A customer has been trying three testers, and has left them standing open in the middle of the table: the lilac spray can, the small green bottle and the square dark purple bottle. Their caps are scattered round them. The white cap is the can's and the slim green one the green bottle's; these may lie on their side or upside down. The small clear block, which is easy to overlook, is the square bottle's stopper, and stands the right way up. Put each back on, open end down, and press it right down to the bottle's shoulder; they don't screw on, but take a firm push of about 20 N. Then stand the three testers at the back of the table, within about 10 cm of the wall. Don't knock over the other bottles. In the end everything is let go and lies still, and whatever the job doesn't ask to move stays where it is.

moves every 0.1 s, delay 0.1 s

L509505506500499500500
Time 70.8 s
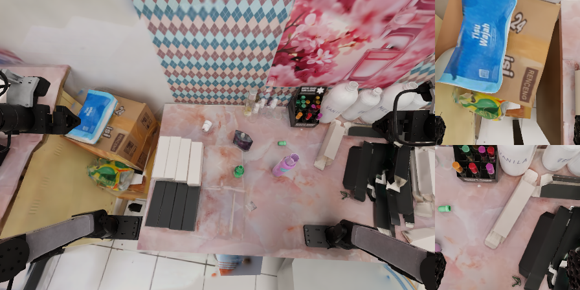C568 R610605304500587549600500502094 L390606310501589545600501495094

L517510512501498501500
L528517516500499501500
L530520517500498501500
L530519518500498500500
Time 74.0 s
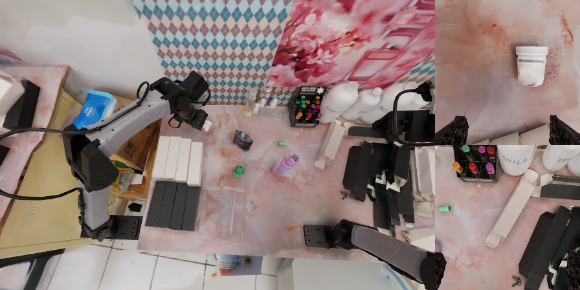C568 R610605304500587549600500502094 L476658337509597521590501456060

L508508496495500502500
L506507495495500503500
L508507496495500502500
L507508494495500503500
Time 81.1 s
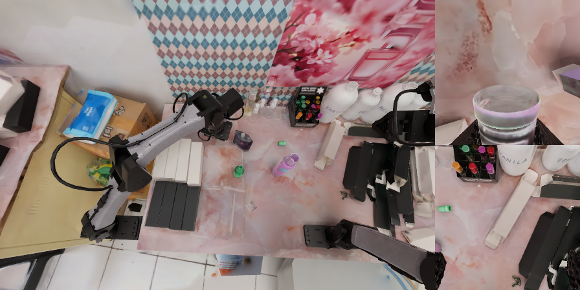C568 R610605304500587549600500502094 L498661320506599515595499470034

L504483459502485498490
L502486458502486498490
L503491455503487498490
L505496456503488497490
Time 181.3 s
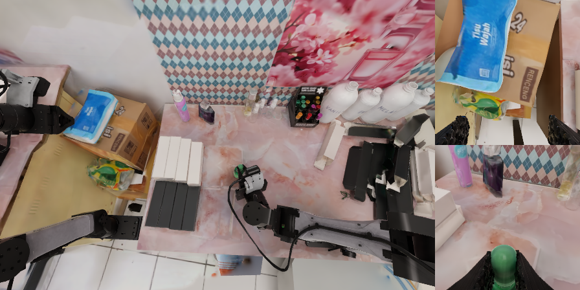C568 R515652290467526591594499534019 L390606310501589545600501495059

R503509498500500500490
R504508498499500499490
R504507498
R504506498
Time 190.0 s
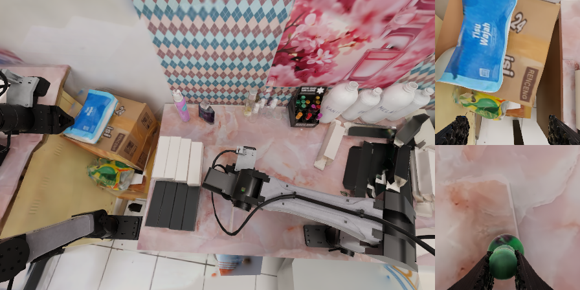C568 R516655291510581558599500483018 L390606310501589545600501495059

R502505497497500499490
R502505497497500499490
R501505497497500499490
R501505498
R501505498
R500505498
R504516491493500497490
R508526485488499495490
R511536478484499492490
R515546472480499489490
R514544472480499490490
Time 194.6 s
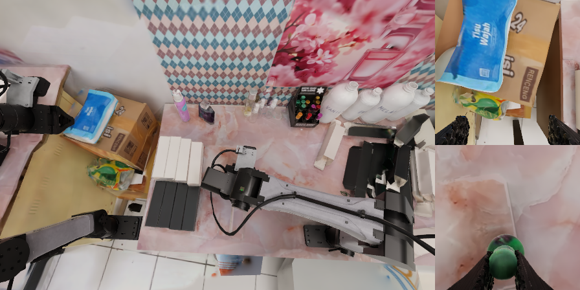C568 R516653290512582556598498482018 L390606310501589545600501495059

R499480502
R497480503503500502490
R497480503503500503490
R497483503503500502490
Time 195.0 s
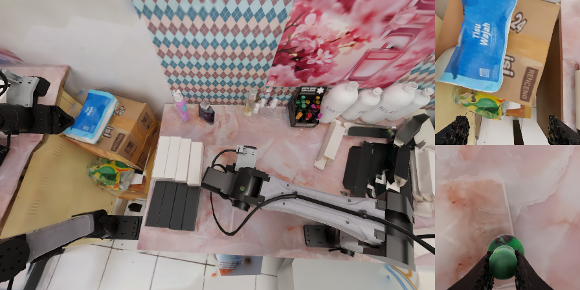C568 R516651290511582556598498482018 L390606310501589545600501495059

R500487502
R501490501
R501493501
R501494502
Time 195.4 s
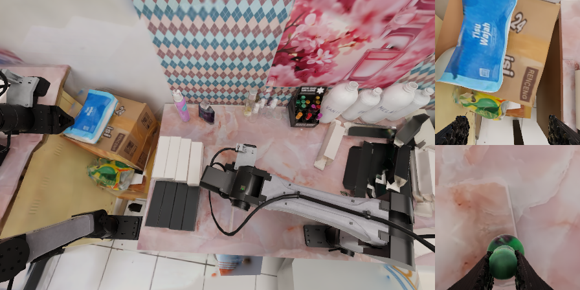C568 R516649290512582556598498482018 L390606310501589545600501495059

R500494502
R500495502
R499495501
R499496501
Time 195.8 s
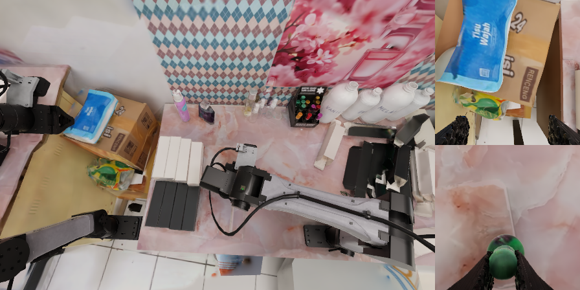C568 R516649290512581557598498482018 L390606310501589545600501495059

R499496500
R499497500
R499498500
hold
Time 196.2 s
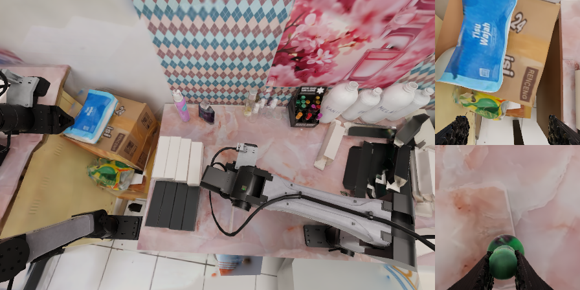C568 R516648290511581558598499482018 L390606310501589545600501495059

hold
hold
R496495509499495500490
R492490519499491499490
R489489532500488500490
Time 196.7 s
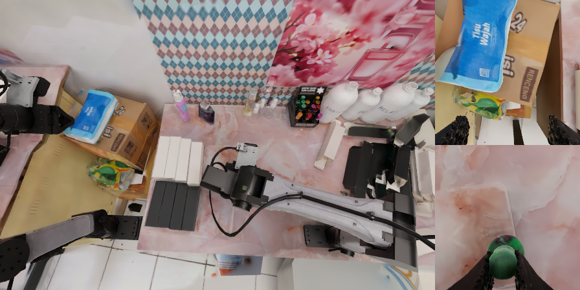C568 R516647292511581558599499484018 L390606310501589545600501495059

R487492541500488500490
R486498545499487500490
R485503531498488500490
R483510531497488499490
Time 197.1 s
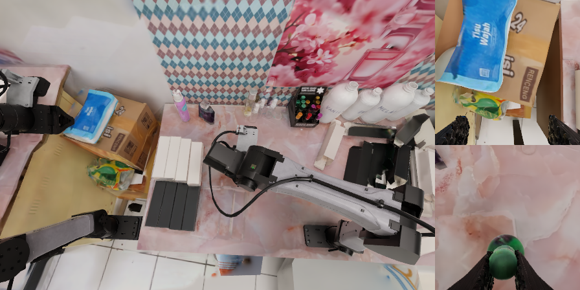C568 R516640305506579561599501490018 L390606310501589545600501495059

R482517534496488498490
R481518541496488499490
R483520548497488499490
R482522548497488499490
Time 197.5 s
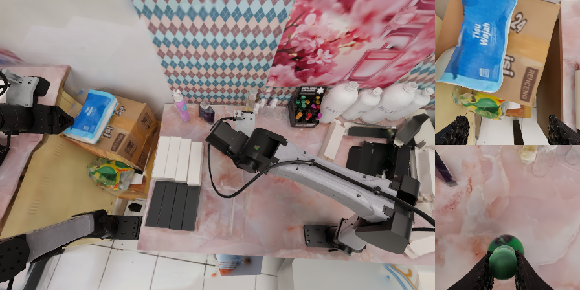C568 R515640316503579561600499496018 L390606310501589545600501495059

R480522546497487499490
R478523546497487500490
R479524547497486500490
R480525547497486501490
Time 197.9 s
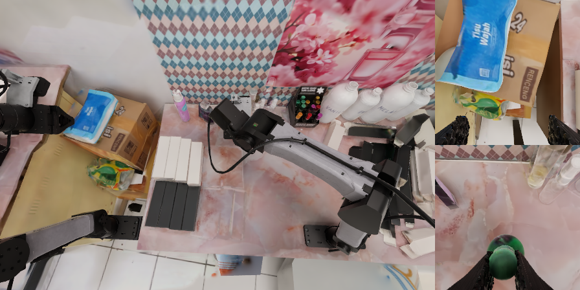C568 R514641330500579561600498502018 L390606310501589545600501495059

R480526548497486501490
R479527545497487501490
R479527541498487501490
R481526528498489501490
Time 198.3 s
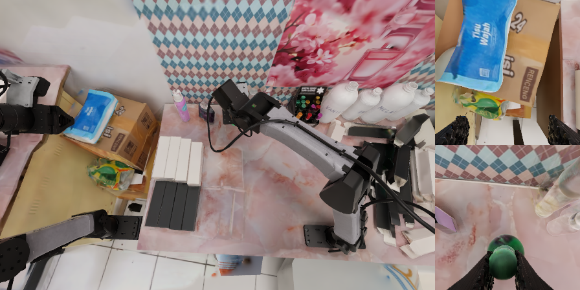C568 R512643344497579561600498509018 L390606310501589545600501495059

R483527522498490501490
R482526521498491503490
R482526522499492503490
R484528520499493504490
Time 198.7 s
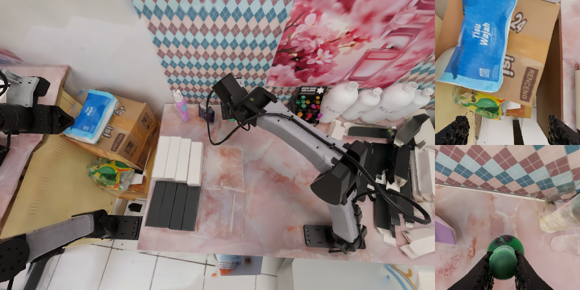C568 R511646349495580560599497513018 L390606310501589545600501495059

R485530516499495503490
R485528513499495504490
R486530510498495503490
R487532508498495502490
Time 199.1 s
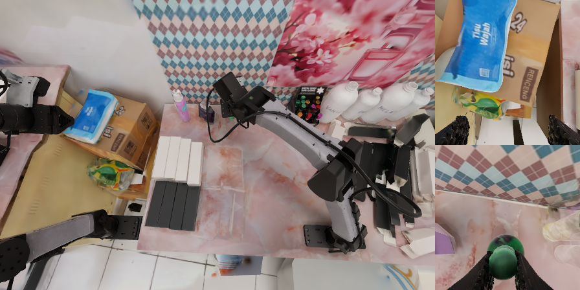C568 R510647351493579561599498514018 L390606310501589545600501495059

R489535507497495501490
R490537506496495501490
R491537505496496501490
R491535505496496501490
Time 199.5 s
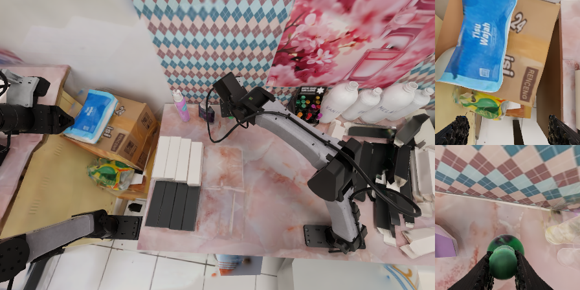C568 R510648351493579561599498514018 L390606310501589545600501495059

R491534505496496501490
R491532505496496501490
R491532505496496501490
R491532505496496501490
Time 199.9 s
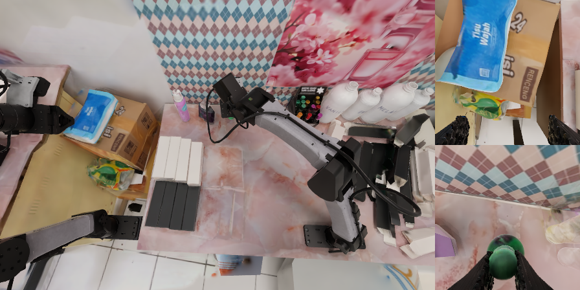C568 R510649351492579561599498514018 L390606310501589545600501495059

R492529504497496501490
R494518503498497501490
R495504502
R498502500
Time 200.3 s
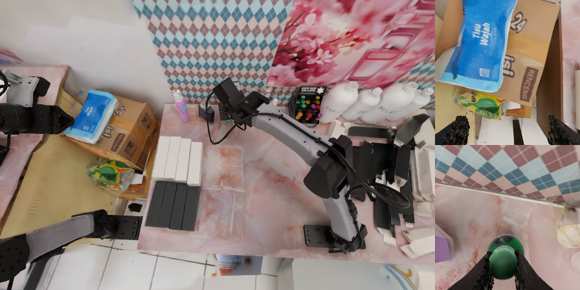C568 R508655352490580559599500517018 L390606310501589545600501495059

R499502499
R500502499
R501502499
R501502499
R501502499
R501502499
R501502499
R501502499
R501502499
R501502499
R501502499499500499527
R501502499499500499527
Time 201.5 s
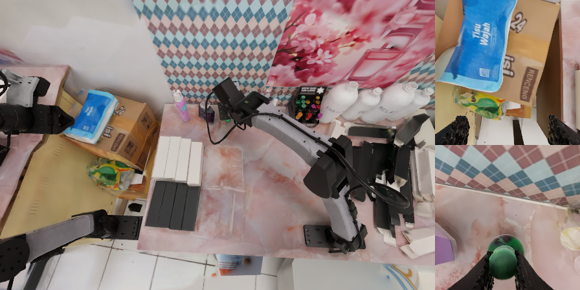C568 R508656353489580559598500518022 L390606310501589545600501495059

R501501499499500499522
hold
R501497499
R501496499
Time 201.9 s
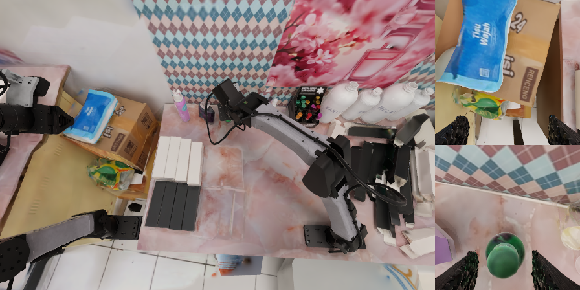C568 R508657352490581558598500518044 L390606310501589545600501495059

R502489494
R504481490499501499500
R506468481
R507454472502501502500
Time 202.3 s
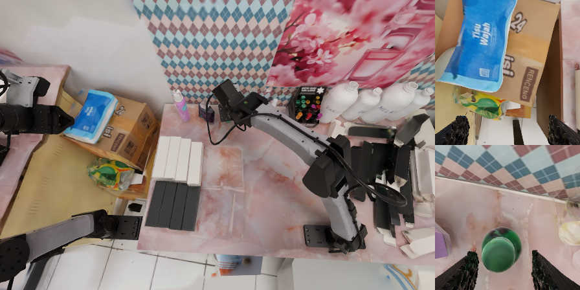C568 R510659350493583555598497518044 L390606310501589545600501495059

R510444466504501504500
R512439460506502505500
R511441461506502506500
R513450462505503504500
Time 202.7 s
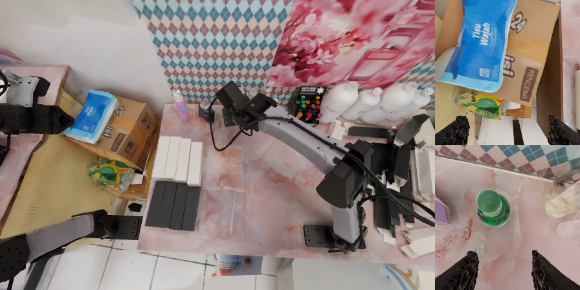C568 R513648340491583554598498519044 L390606310501589545600501495059

R517459462504503502500
R520463461503504501500
R521462459503504501500
R521458460504504502500
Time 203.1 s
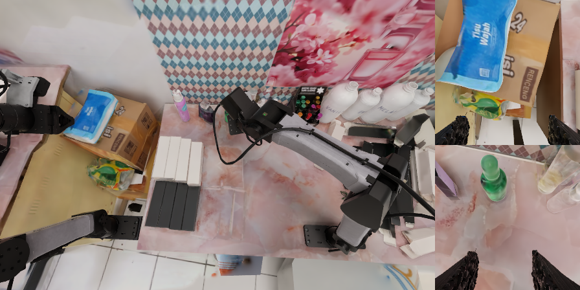C568 R517642328491584553598498519044 L390606310501589545600501495059

R522459460504504502500
R522461462504504502500
R520465466504504501500
R518470471504503501500
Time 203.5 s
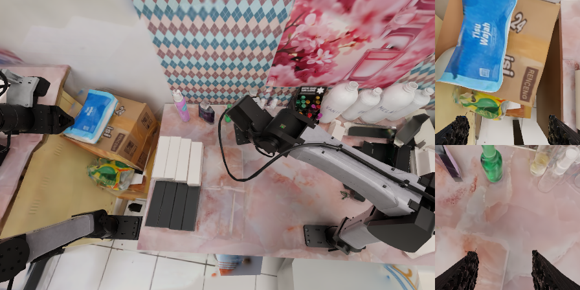C568 R521634317490584554598499519044 L390606310501589545600501495059

R517474475504503501500
R517477479504503501500
R514479486504504501500
R512475484505503502500
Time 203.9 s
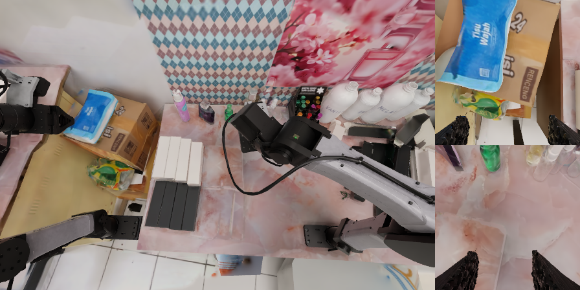C568 R523630311491584554598499519044 L390606310501589545600501495059

R511471479505501503500
R510472482505501503500
R510475487505502503500
R510481494505503502500
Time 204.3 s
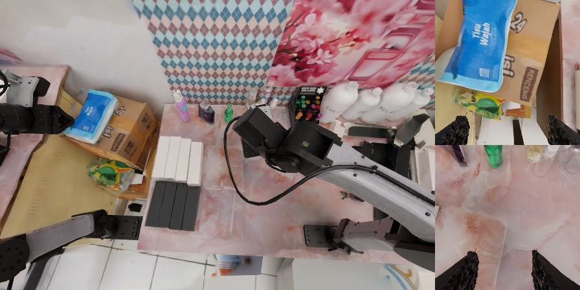C568 R523627306489583554598500521044 L390606310501589545600501495059

R509485496504503502500
R508486496504503502500
R508486497504503502500
R507487497504502502500
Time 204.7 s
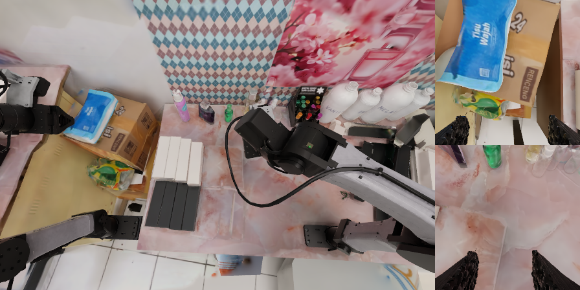C568 R524626306489583555598500519044 L390606310501589545600501495059

R505490498503501501500
R502496499
hold
R499502500
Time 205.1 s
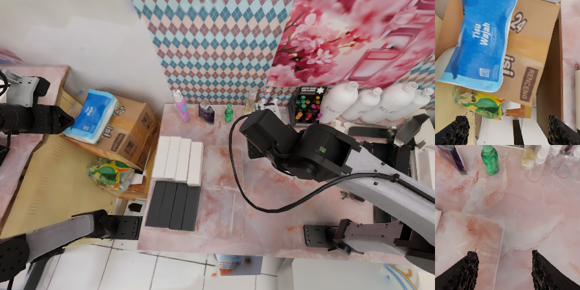C568 R526622305489581558598501518044 L390606310501589545600501495059

R499502501
R499502501
R499502501
R499502501
R499502501
R499502501
R499502500
R499502500
R499502500
R499502501
R499502501
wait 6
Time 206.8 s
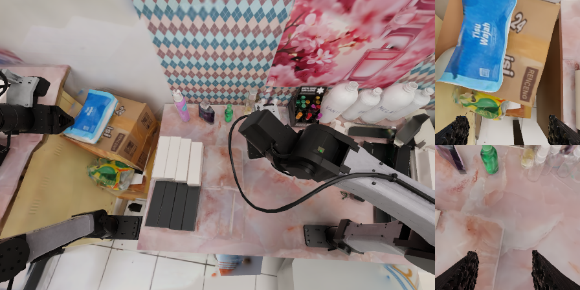C568 R526623305489581558598500518044 L390606310501589545600501495059

hold
hold
hold
hold
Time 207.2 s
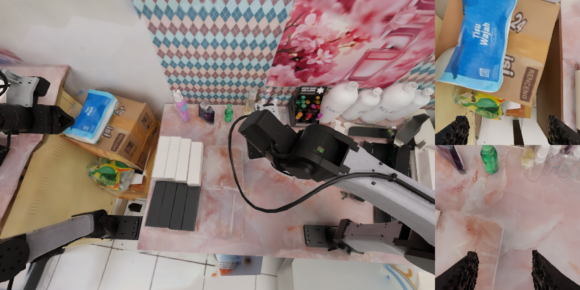C568 R526623305489581558598500518044 L390606310501589545600501495059

done
